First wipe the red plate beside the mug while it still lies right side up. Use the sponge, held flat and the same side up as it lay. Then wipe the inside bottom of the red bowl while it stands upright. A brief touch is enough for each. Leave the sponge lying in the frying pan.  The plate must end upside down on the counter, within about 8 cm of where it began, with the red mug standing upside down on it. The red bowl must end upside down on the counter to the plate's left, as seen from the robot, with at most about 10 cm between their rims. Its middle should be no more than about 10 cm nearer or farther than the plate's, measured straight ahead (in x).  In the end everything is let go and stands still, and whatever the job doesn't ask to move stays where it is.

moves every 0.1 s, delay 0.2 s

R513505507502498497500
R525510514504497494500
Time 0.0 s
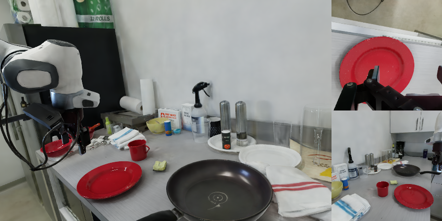C513 R417563406477595521419470551084e354455313

R531512517505496493500
R537515520506495493500
R541515523507494493500
R544515527508494493500
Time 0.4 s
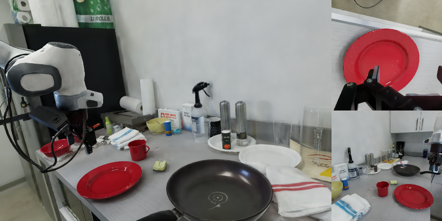C513 R421565408482596523417473548084e356455315

R536512523506495494500
R537513524506495494500
R539513525507495493500
R543513527508494492500
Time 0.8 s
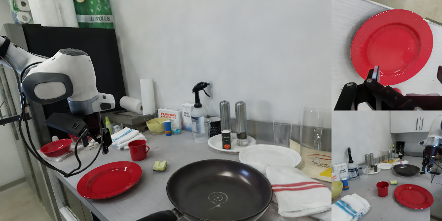C513 R433570414488595528412477542084e363455323

R536511522506495493500
R538513523506495493500
R540513524506495492500
R544515527507494491500
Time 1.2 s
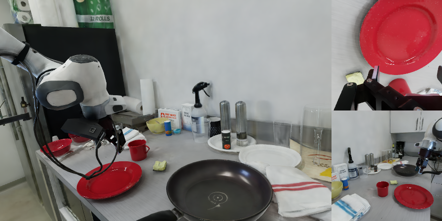C513 R443574420494594534409481536084e368455331

R537513522506495493500
R539515523506495493500
R541515524506495492500
R546516526507495491500
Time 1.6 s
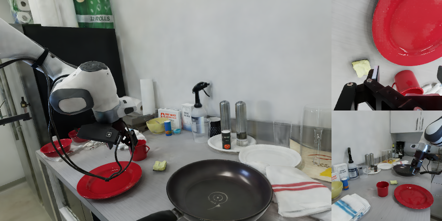C513 R452578425499592540406485531084e374457339

R539514521505496492500
R540517520505496492500
R541519521505496492500
R541520522506495492500
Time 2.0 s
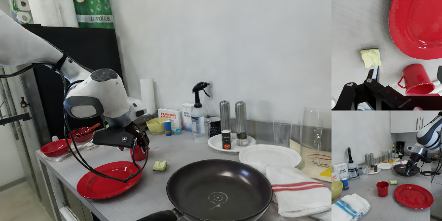C513 R462582431503589545404490526084e380461347

R538519521505496493500
R533518519504497494500
R528515517503498495500
R524512515503498496500
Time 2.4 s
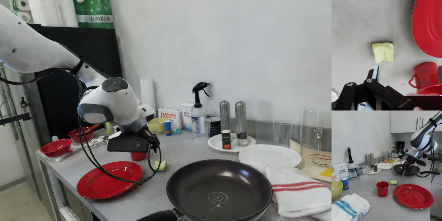C513 R470586435506587549403495522084e385465354

R521510513503498496500
R518508511503499497500
R516506509503499497500
R515505509502499497500
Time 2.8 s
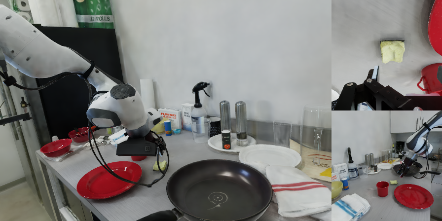C513 R476591439508586551402497520084e390469358

R514505508502499497500
R514505508502499497500
R512504507502500498500
R510503506
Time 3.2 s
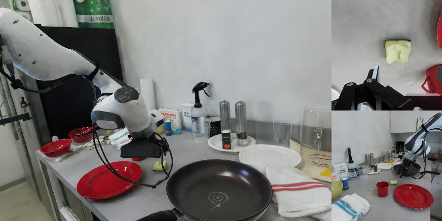C513 R478593440509585552402498519084e392471360

R508501505
R507499504
R506499504
R506498503
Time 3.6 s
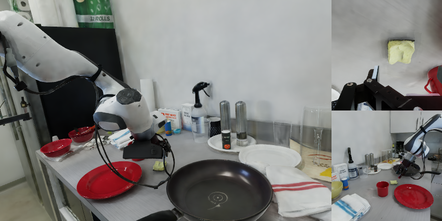C513 R480594441509585552402499519084e393473361

R505499503
R503500502
hold
hold
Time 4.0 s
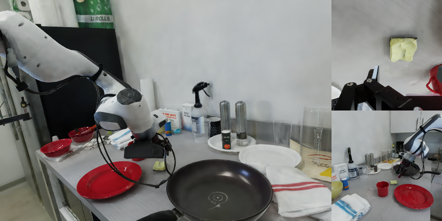C513 R481594442510584553402499519084e394473361

hold
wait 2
R501511505500500500494
R501521509500500500494
R502527512
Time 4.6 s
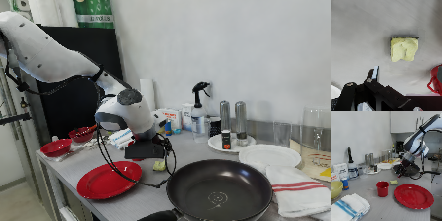C513 R481594442510584553402500519084e394474362

R502529511
R504526509
R504521507
R504513505
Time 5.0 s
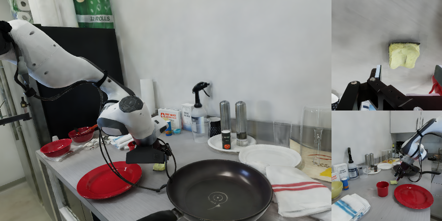C513 R481601445510584553402499519078e397477365

R504510504
R503508503
R502508502
R502509502
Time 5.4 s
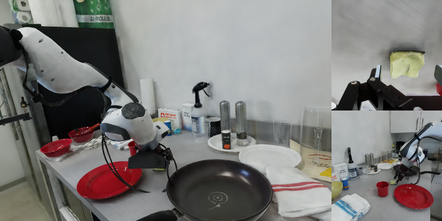C513 R481606446510584553402499519078e399480367

R501510502
R501508502
R501505501
R502502501
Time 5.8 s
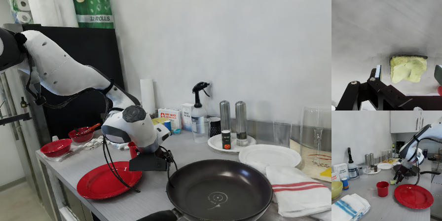C513 R482609446510584553402499519078e400482368

hold
hold
R501500500500500499470
R500500500500500500470
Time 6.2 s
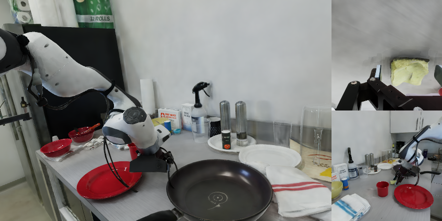C513 R482610447510584553402499519078e401483368

R499501500500500500472
R499501500500500500482
R500500500500500500491
hold
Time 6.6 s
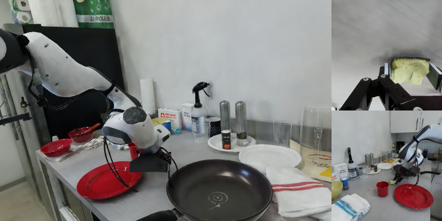C513 R482610447510584553402500519053e401483368

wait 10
R497482499
R495464498500499500500
R480462492499496500500
R464465486498493501500
R448474479497491502500
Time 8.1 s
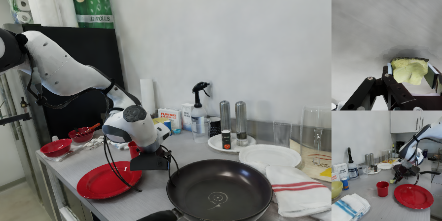C513 R483606448511583554402501519048e400481367

R451484479497492503500
R447490477497490503500
R445493476497489503500
R440494474497487503500
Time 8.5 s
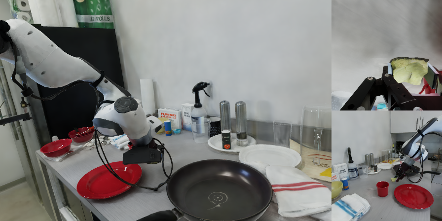C513 R475600446509584554401503513048e395475363

R449494478497489503500
R447492478498489503500
R445491478498488502500
R441492476498487502500
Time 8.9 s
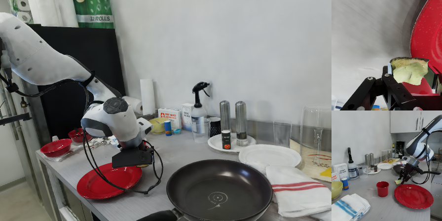C513 R465601441505585552400502505048e391471360

R449492479498490502500
R448492478498490502500
R446494477498489502500
R442496475498488502500
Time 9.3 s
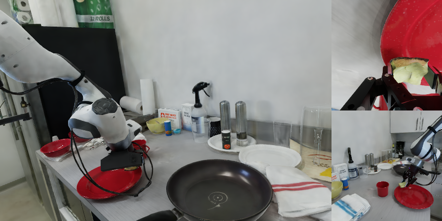C513 R452601437499586551400502495048e386467356

R449506478498489502500
R458514481499491502500
R470515486500494502500
R479517491500497502500
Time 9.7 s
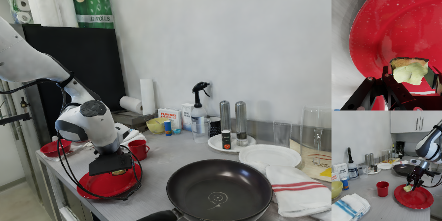C513 R440602432494587548401502485048e382464353

R485517496
R488516499
R489512502
R490507504
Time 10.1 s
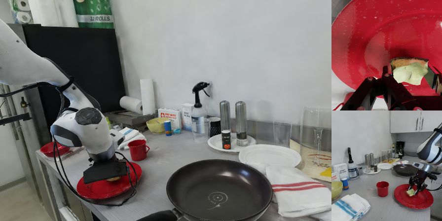C513 R435607430492587548402501482048e382464354

R490503506
R489502507
R489502507
R489502507
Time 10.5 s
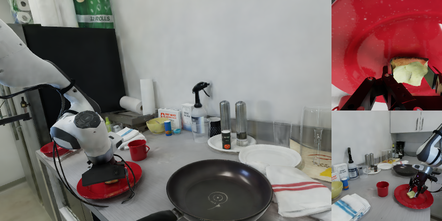C513 R432609431491587548402500481048e383465355

R491503505
R493503503
R495503502
R496502501
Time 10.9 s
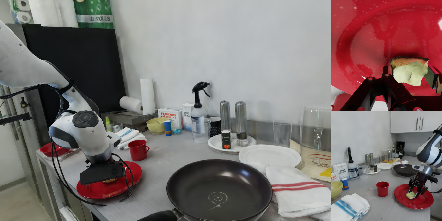C513 R430609433491587548402500481048e382465356

R497502501
R497502500
R498502500
R498502499
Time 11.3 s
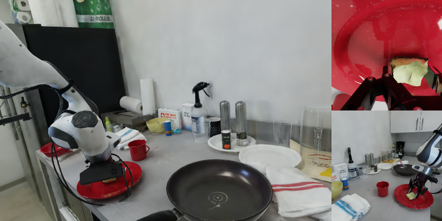C513 R430609433491587548402500481048e382465356

R499501499
R499501499
R499501499
R499501499
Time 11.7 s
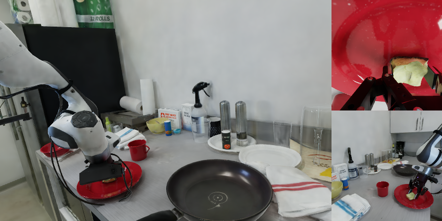C513 R429609434491587548402500481048e382465356

R499501499
hold
hold
hold
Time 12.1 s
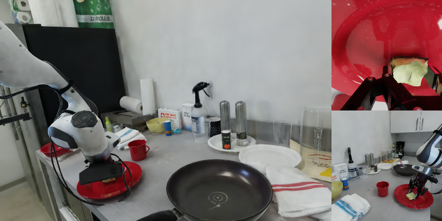C513 R429609434491587548402500481048e382465356

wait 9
R491486507500495501500
R482471516500490501500
R470454528501484501500
R463438537503481501500
R463438539504482501500
